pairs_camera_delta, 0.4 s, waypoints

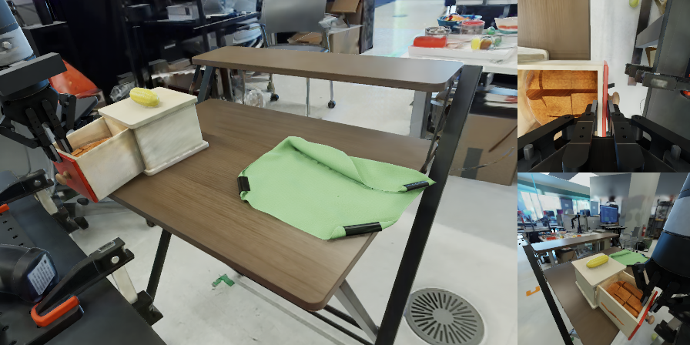R -344 -39 608, 16 80 58, -61 54 -58, 11. Camera 340, -11 -85 -52

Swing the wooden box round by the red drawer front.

position x=-13 y=-3 z=+8 rotation rx=+0.5 ry=+4.1 rz=+2.5 grip=-11
